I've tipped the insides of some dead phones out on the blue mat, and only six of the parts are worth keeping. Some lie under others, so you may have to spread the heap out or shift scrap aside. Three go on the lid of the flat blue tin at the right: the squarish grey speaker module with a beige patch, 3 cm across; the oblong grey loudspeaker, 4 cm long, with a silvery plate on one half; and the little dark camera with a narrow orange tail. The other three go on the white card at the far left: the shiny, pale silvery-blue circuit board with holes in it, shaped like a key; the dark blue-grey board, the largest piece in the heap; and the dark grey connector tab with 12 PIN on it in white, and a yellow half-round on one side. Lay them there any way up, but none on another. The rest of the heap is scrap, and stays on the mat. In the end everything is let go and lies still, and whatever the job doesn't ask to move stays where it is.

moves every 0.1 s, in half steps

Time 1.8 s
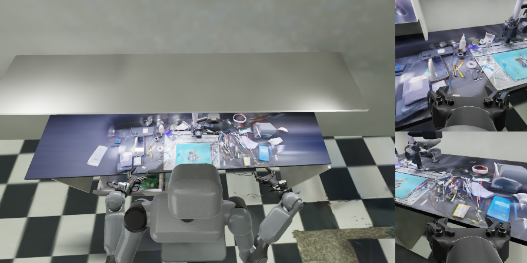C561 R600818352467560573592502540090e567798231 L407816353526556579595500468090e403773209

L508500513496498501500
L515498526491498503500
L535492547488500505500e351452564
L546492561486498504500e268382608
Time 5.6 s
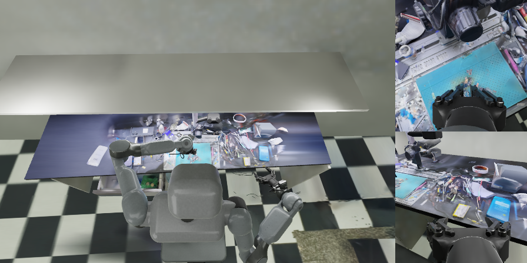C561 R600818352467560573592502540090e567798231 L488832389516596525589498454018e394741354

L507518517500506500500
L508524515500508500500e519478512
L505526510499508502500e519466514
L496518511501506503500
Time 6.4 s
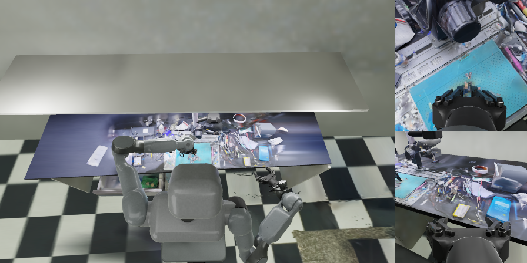C561 R600818352467560573592502540090e567798231 L490838391518595524584498446016e399734357

L497500501500500500489
L499500502500500500493
hold
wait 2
L500494500500510500506
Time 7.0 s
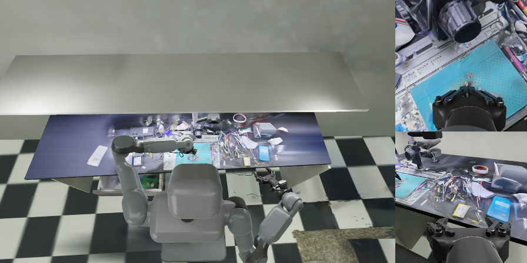C561 R600818352467560573592502540090e567798231 L490838391518596523583498445006e399732357

L500490500500520500500
L489484509500526500500e496452499
L481480513500532500500e510408503
L469490526503534503500
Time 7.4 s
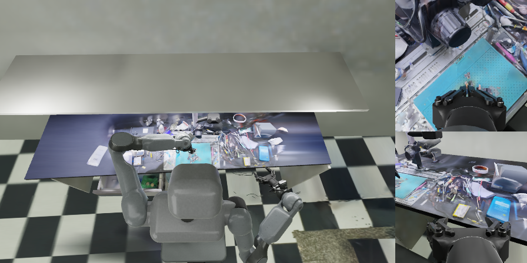C561 R600818352467560573592502540090e567798231 L488835393524595519569497428006e399722357

L464504526503534503500
L471518518499528502500e520452502
L481520513499524502500e528462505
L491514510501520503500
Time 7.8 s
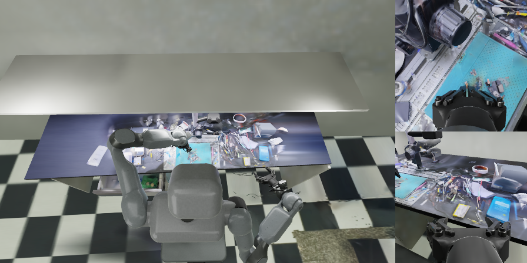C561 R600818352467560573592502540090e567798231 L484838395526595514553497415006e403713357

L494510506501516503500
L499504504502508501514e518480504
L499504502500502500511e514482502
L497500501500500500508
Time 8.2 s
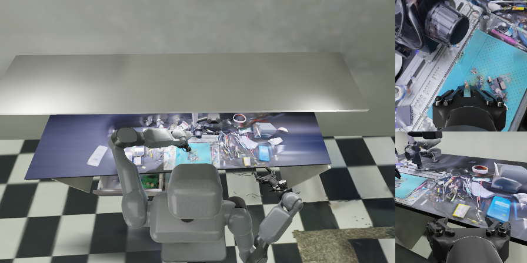C561 R600818352467560573592502540090e567798231 L483839396527596512548498413016e406710358

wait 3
L500496500
L500492500
L500484500e524460497
L500476500e531446495
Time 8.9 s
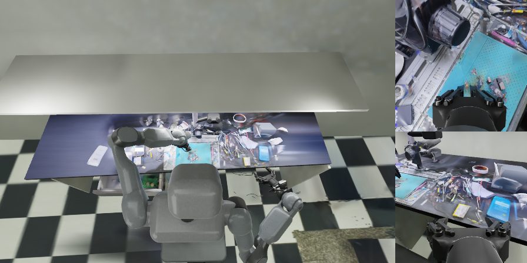C561 R600818352467560573592502540090e567798231 L483836396527595513549498413016e407706357

L497472501
L498474499
L500484485500512500508e521464494
L503494478500522500508e527464494
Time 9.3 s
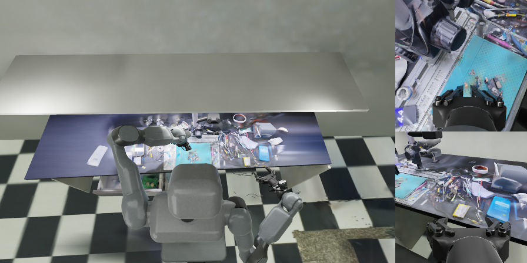C561 R600818352467560573592502540090e567798231 L484832395528595512544498410021e410699356

L498502480499520502506
L499502483499518502500
L500500485500518500500
L503500484500516500500
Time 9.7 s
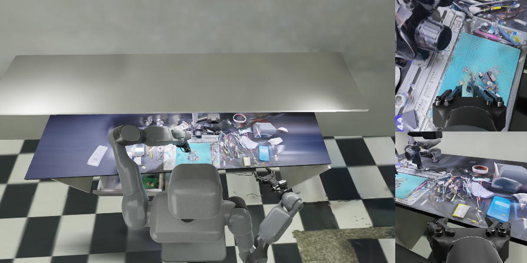C561 R600818352467560573592502540090e567798231 L483832392529595508532499405024e412696356

L500502487500514500500e515486499
L501502490498510499500e517488499
L499502491499512502500
L501500492500516500500
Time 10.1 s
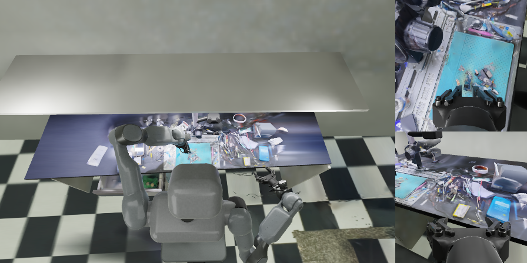C561 R600818352467560573592502540090e567798231 L483832390529595505523498403024e414694355

L502500492500512500500
hold
hold
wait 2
L512506502499506502500
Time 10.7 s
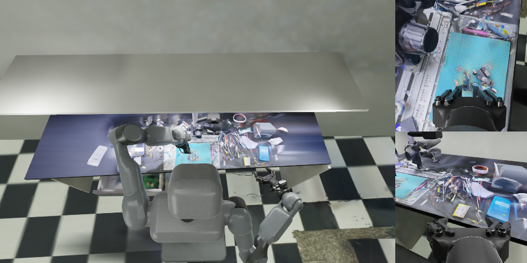C561 R600818352467560573592502540090e567798231 L483833390529596504519498402024e416694356

L524514504499512502500
L526522504499516504500
L518526504498518506500
L509524505501516504500e506532513
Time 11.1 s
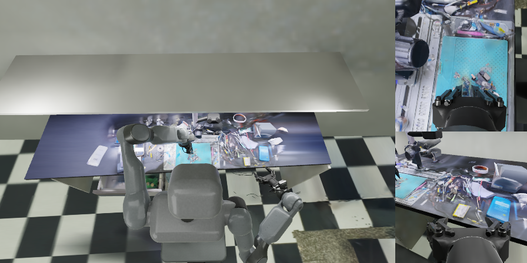C561 R600818352467560573592502540090e567798231 L487836391526597500507498400024e422697358

L501522504501512504500e493532510
L501514498497508501500
L503508499499508502500
L502504501500506500485
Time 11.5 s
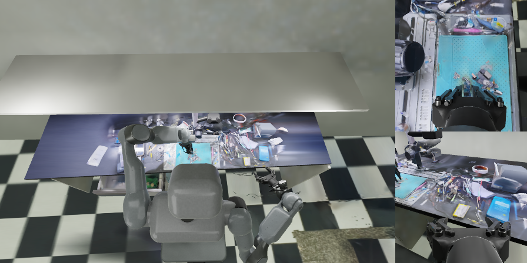C561 R600818352467560573592502540090e567798231 L487838391525597498500498400022e422700359

L503504499500502500485e495508503
L501504498500500500489
L501504498500498500493
L501504498500500500493
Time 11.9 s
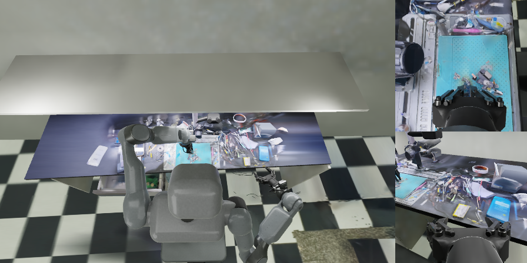C561 R600818352467560573592502540090e567798231 L487839391524597498500498400016e421701359

L501502498500500500493
L500500500
L500496500
L499492504
L500488506
L499482508e484500497
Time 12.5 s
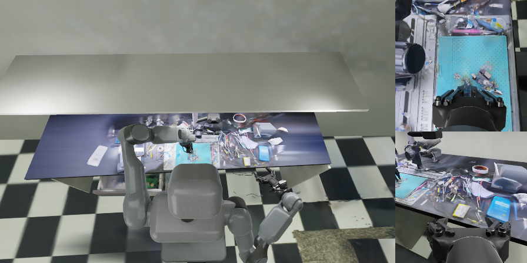C561 R600818352467560573592502540090e567798231 L487837391524597498499498400016e421700359

L499476508e482498496
L503470505
L501468503
L499480502
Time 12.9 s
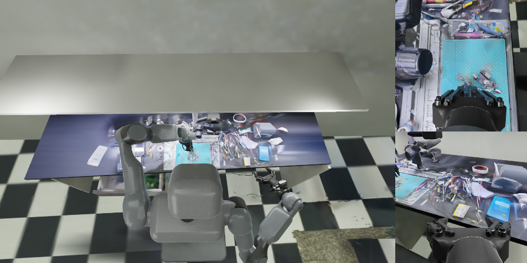C561 R600818352467560573592502540090e567798231 L487832393524597498499498400016e419698358

L500492500
hold
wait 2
R493498508497496501500 L486490498498496499490
R488494517496492501500 L472482497498490499490
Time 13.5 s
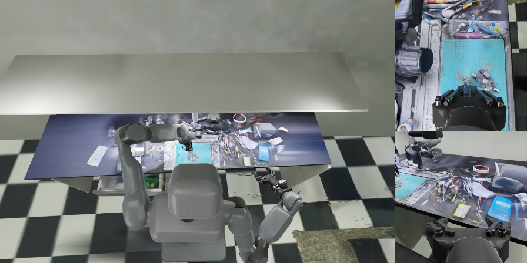C561 R599818352465560572591503541090e569797232 L486830392525597498501498400016e416697357

R476488534494490500500e570468499 L444472499500486500490
R469484545492488499500e585458502 L428466496502486501490
R452486550488486498500 L396464496502484501490
R444480562488488498500 L378466493500484500490
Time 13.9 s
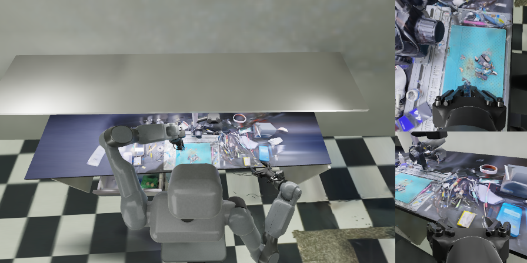C561 R593815361460565565588507546090e584789233 L469824392525597501512498401016e403691350

R432476567490490497500e637386504 L363476494499484502490e422462441
R429476565493492496500e682296489 L366484493500484500490e428470441
R416504540481494494500e677276513 L365492496500484500490
R401514533479496493500e643308558 L365498496500482500490
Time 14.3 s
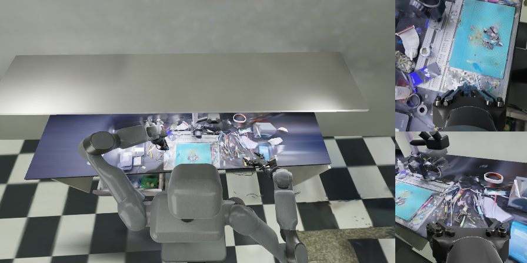C561 R581809375461567563589509545090e609764237 L442821391525597504524498403016e388686338

R394516523480498491500 L364500498500482500490
R398512518483502493500 L364500498500484500490
R397508513487504494500 L361500502499484502490
R397510507487506494500 L363498502499482502490
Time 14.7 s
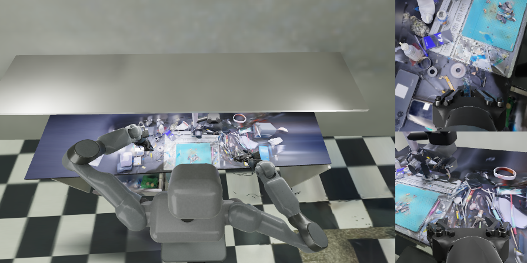C561 R562811379468575558592510538090e623744254 L415821389524597506534497406016e375687326

R395510500487508496500e537440621 L360498503502482501490e440522439
R394508497489508496500e531428640 L360500503502482501490e440530439
R395516487487506494500 L362500504500482500490
R396520483487506494500 L362498506502482501490
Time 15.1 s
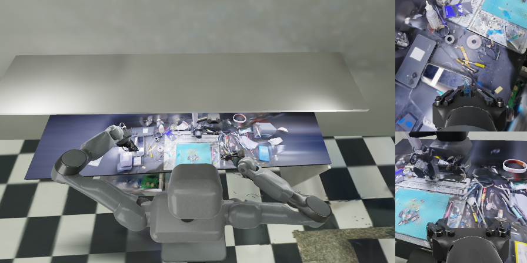C561 R544812380475580555596511527090e627731282 L387821389523597509545497411016e365691316

R396518483487508494500 L358498505502482501490e462532456
R396520483485510493500 L356500502500482500490e462538461
R394520485487508494500 L357498507502482501490
R395520487488510492500 L356500504501482503490
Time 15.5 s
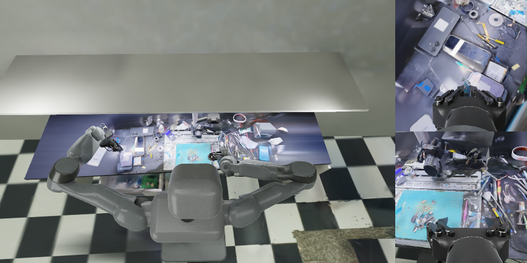C561 R526815378484585550599511513090e617717319 L360820389523597512555497417016e359698309

R397522488487512494500 L355506502501482503490
R394522491487512494500 L355512502501482503490e483550501
R397524492487518496500 L356520504499482502490e487560515
R395524494489520496500 L357524509499482502490
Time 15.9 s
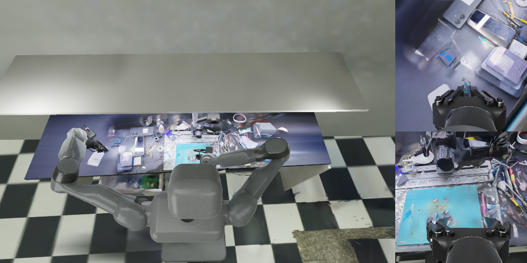C561 R507820377495590544600507496090e594716347 L333824389522597514564497423016e357707311

R404524492487522496500 L370528513501480503490
R414522493484522497500 L383532511501480504490
R432518497488522498500 L411532509499486504490
R446516499490522499500 L426530508499488504490
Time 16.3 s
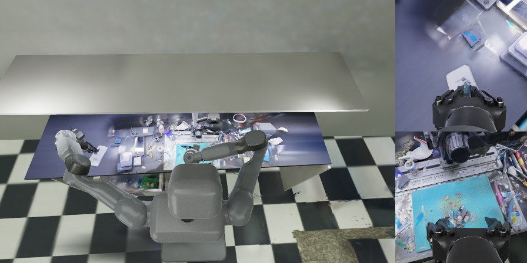C561 R493823377504594535598504478090e574721359 L315830391520597516572497431016e359720321

R463512497490518499500e456544519 L449520509501490503490e511562525
R475508500492514499500e473544512 L463514503501492504490
R486506498496508501500 L482504503
R492502498 L496502501
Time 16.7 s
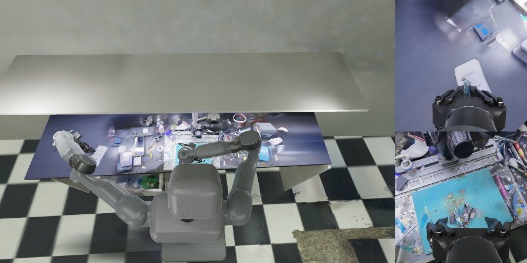C561 R489825377507595531595502470090e569727361 L309832392517597517575498434016e361728324

hold
hold
hold
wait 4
R502506507500500500460 L503504503
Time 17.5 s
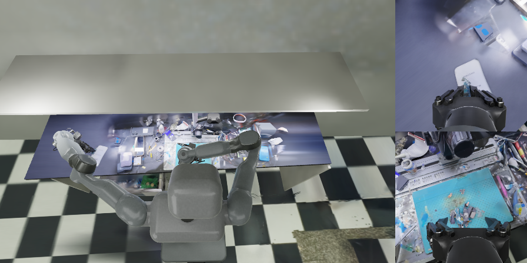C561 R489825377507595531595502470085e568727361 L309832392517597517575498434016e361728325

R503512511500500500460 L506508506
R505516516500500500460 L511512510
R507518517500500500460 L511512510
R507518517500500500468e509524497 L510514507
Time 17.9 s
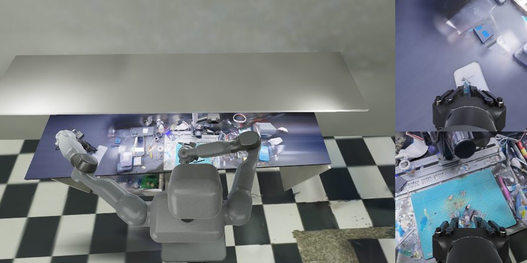C561 R489828380507595531595503470030e569728361 L311834394517597517575498434016e362729326

R507520517501498498481e508526496 L509514505
R505522512500500500494 L507516504
R505522510 L507518504
R504522508 L503516503
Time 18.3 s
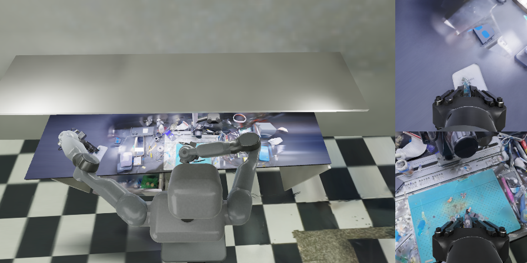C561 R490832382507595531595503470018e569732361 L312838395517597517575498434016e363731327

R504520506 L501514503
R503516503 L499510502
R502512501 L500508500
R500508500 L498504499
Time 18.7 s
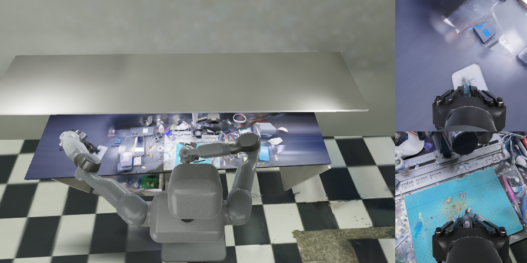C561 R490834382507595530595502470018e569734361 L312840395517597517576498434016e363733328

R500506500 L500504500
R499502502500498500487 L500502500501500498514
R501502503500498500487 L499500502501500498508
R501500503500498500492 L498498499500500500506
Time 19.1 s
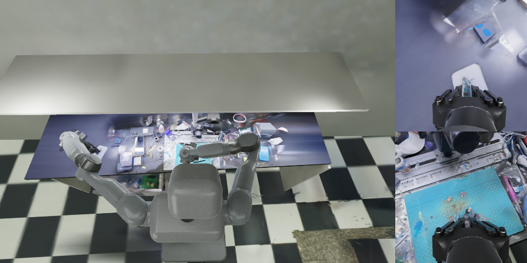C561 R490835382507595530596502471013e569734361 L312840395518597517576498435023e363734328

R501500503500500500493
R502500501501500498493
L497502497
R500498500 L497498497
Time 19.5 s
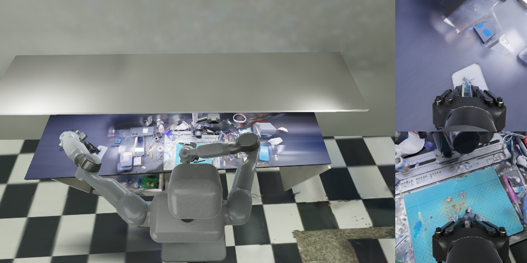C561 R490835382507595530596502471013e569734361 L312840395518597517575498434024e363733328

R500494500 L500492500
R500482500 L497476497
R498472499e509494499 L494466492
R497464501e509490497 L483460480
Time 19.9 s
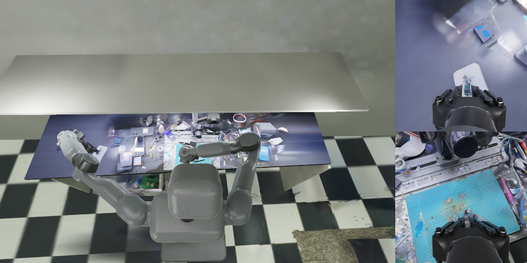C561 R490831382508595530596501471013e570733361 L311835394518597517576498435024e362730326

R497462501 L477462467
R500476500 L482478477
R498490499 L497492495
L505500504
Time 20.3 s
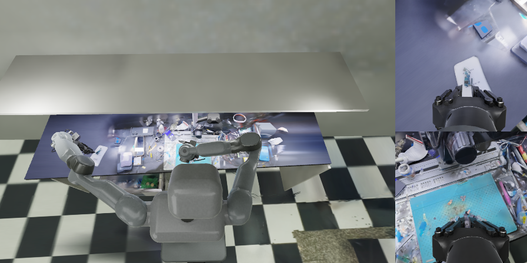C561 R490827383508595531596502471013e570731361 L308832390518597517576498435024e360727323

L504500501
L503500503
hold
hold
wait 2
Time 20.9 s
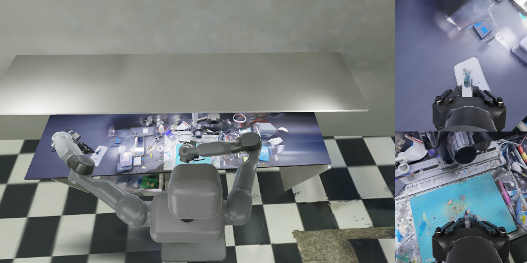C561 R490827382508595531596502471013e571731360 L308832390518597517576498435024e360726322

R510492501499492502490 L515490499500504500536
R520488502499484502490 L528482497500508500536
R544480508502480501490 L554472496500512500526
R558476510502476501490 L572470492498516499509
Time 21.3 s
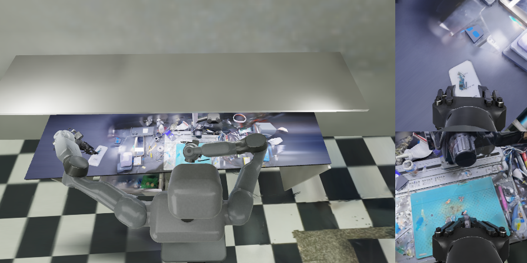C561 R495825382503595531599502484013e579728357 L315827389517597515571498430058e358718317

R582472512500474500490 L607466494501518498500
R598472515502474501490 L625468492501516498500
R608476516503476499490 L642476491499518497500e477478428
R611482513501478498490 L643484491499518497500e478498438
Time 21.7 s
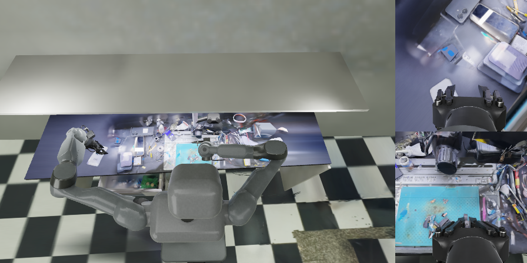C561 R512820383496595531600502507013e599724343 L337822387518598512563498422059e354709305

R611486515500478500490 L648490497501518496500
R613490513501478503490 L642492495503518499500
R614494511502478501490 L640498490501518498500
R615498509500480500490e568494387 L636502487498518499500
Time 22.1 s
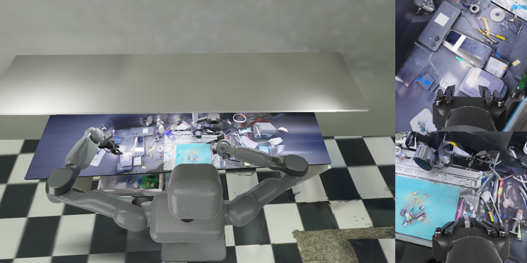C561 R532818385489595530596502527013e616722323 L364821387520597510554498416059e353708301

R611500508500480500490e553478395 L636500489500518500500e503500509
R616498512500480500490 L637498491500518500500e505500518
R614496511500478500490 L636502487498518499500
R625490517503474497490e491372444 L636502489498518499500
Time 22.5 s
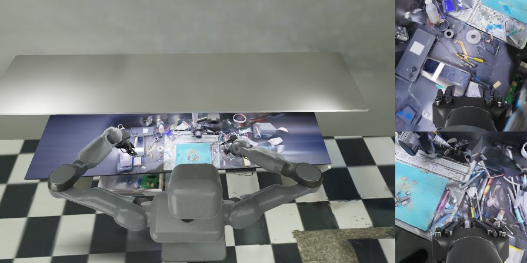C561 R550819385482595526590505544013e621710308 L391821386521597508544498410059e355706306

R637488519504472495490e493406443 L634500488499518502500
R639490517502472494490e503452444 L632502488499518502500
R627492518501476496490 L635502486500518500500
R611496515503476499490 L630502487499518502500
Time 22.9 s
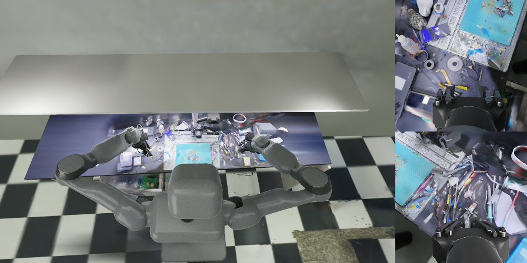C561 R574818388479595523578503563013e621700300 L418821384521598505533498406059e362703318

R609502514502476501490e492472493 L630502487499518502500e555478577
R610504512500478500490e487470508 L631502490500518500500e567474580
R618506513497476495490 L626508488499518502500
R613510515499474496490 L625510490499518502500
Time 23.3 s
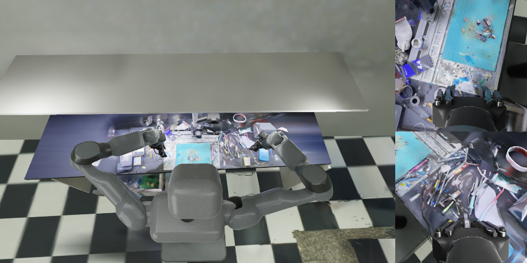C561 R593818391473594519564503577013e619697301 L445821382521598503521498402059e376699334

R613518513499474496490e510536516 L628518488499516502500e598482582
R610522512499476497490e512548521 L625522492499516502500e605488578
R593524517500478500490 L607528494499518502500
R588526514499476497490 L595530499500516500500
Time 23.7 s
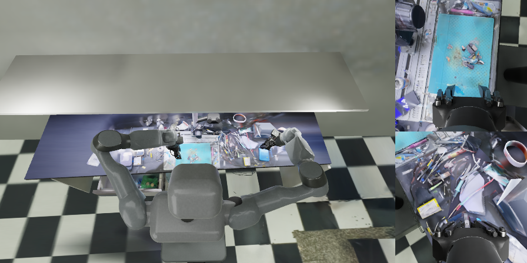C561 R612821394470594514547502588013e620703306 L469826381520598499509497400059e394698349

R568524509497478497490 L574528499500512500500
R558522508497480497490 L559526498502512501500e576492531
R539518504499484497490 L535518501502508501500e569476520
R527514502499490497490 L515512505501506503500
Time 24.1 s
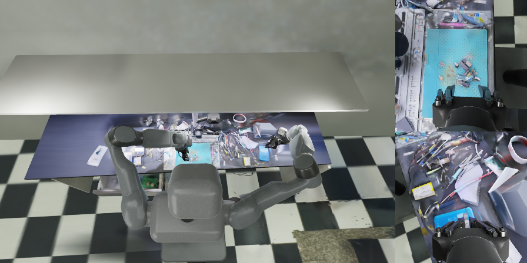C561 R622824396469595510535502594013e617706315 L480830379520598498502497400059e407698355

R511508499498494499490 L501506509
R506502500 L501502504e514492502
Le510492501
L496500505
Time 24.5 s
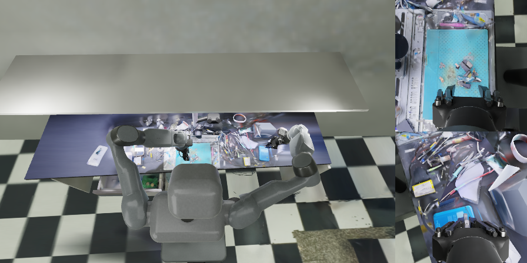C561 R623825396469595509533502594013e617707316 L480831380520598497501497400059e410697355

L496500505
L497500503
L497500503
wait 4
R493514502 L514506502
R486528504 L527512502
R484534503 L528520498e546498513
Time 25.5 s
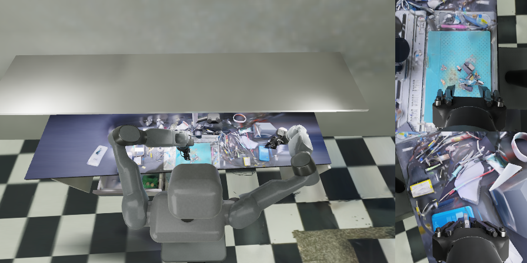C561 R622828397470595509534502594013e616708318 L483832381520598498501498400059e412698356

R487534500 L520524498e547496511
R494528500 L506522502
R498524499 L503520499499502502500
R500514500 L502516494
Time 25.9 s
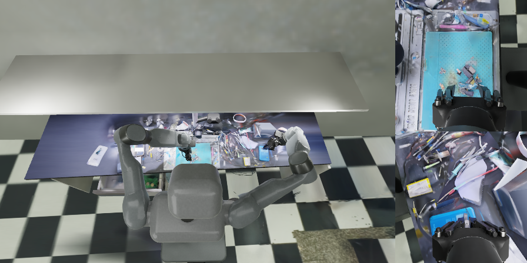C561 R621833397469595508533503594013e616710320 L485836381520598498501498400059e418698358

R500508500 L501510496
R499502502500500500514 L501506496500500500482
R499502502500500500508 L501504496500500500482e511494499
R499500502500500500505 L502502494498500499486e511494499
